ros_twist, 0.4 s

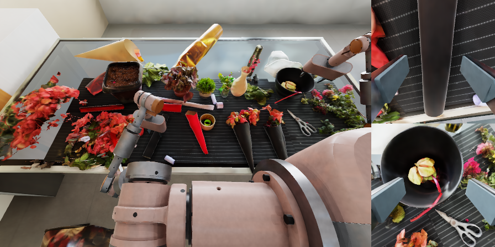R 615 -315 203, 43 -25 -87, -50 -87 0, 77. L 355 498 47, 0 0 -100, -28 -96 0, 64. Camera 8 320 757, 50 2 -87, 2 -100 -1

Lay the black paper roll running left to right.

right_twist: {linear: {x: 0.000, y: 0.000, z: 0.000}, angular: {x: 0.00, y: 0.00, z: 0.00}}
right_gripper: {position: 0.078}
left_twist: {linear: {x: 0.000, y: -0.001, z: -0.049}, angular: {x: -0.01, y: 0.00, z: 0.00}}
left_gripper: {position: 0.063}
